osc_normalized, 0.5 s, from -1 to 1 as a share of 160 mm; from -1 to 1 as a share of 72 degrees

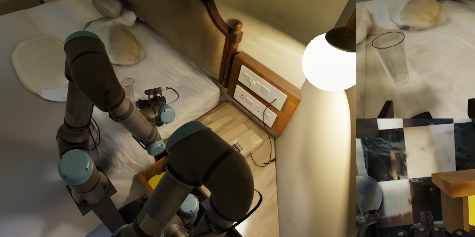R 246 -88 142, 0 7 -100, 11 99 7, 0. L 473 493 334, 21 85 -48, 95 -29 -10, 88. Camera 21 -315 1318, 39 48 -79, 77 -64 0

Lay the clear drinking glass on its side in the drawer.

[-0.005, -0.002, 0.001, -0.004, 0.002, 0.000, 0.99, -0.174, 0.221, 0.048, 0.069, -0.075, 0.104, -1.00]
